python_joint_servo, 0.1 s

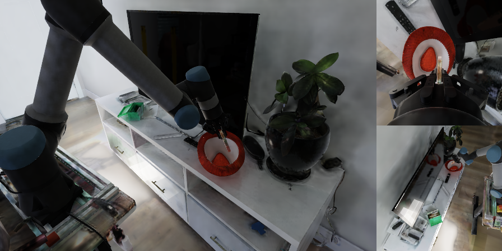R joints -227 -59 112 -163 -92 -84, 525 -380 378, 20 -28 -94, 56 -75 34, 12. Camera -174 -625 882, 74 43 -53, 47 -88 -5
arm.servo_j([-3.962, -1.027, 1.947, -2.839, -1.609, -1.465])
arm.gripper.move(0.012)

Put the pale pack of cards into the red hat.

arm.servo_j([-3.947, -0.903, 1.935, -2.947, -1.622, -1.427])
arm.gripper.move(0.000)
